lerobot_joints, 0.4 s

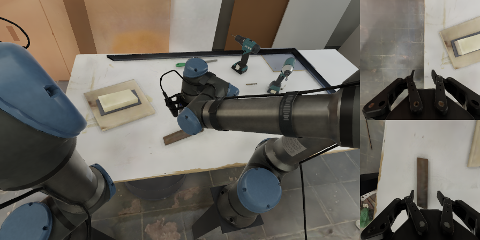R joints -48 -84 -135 -51 90 -65, 355 -168 80, 0 0 -100, 96 28 0, 68. L joints -54 -81 -119 -62 84 35, 449 433 206, 17 0 -99, 0 -100 0, 50. Camera -116 7 748, 58 -18 -79, -18 -98 9
{"right_j1.pos": -48.4, "right_j2.pos": -83.5, "right_j3.pos": -135.4, "right_j4.pos": -51.2, "right_j5.pos": 90.2, "right_j6.pos": -65.3, "right_grip.pos": 77, "left_j1.pos": -54.4, "left_j2.pos": -81.4, "left_j3.pos": -118.6, "left_j4.pos": -61.9, "left_j5.pos": 84.2, "left_j6.pos": 34.5, "left_grip.pos": 57}

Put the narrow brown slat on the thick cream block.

{"right_j1.pos": -48.8, "right_j2.pos": -87.8, "right_j3.pos": -139.7, "right_j4.pos": -42.8, "right_j5.pos": 90.2, "right_j6.pos": -65.7, "right_grip.pos": 77, "left_j1.pos": -54.4, "left_j2.pos": -81.4, "left_j3.pos": -118.6, "left_j4.pos": -61.9, "left_j5.pos": 84.2, "left_j6.pos": 34.5, "left_grip.pos": 57}
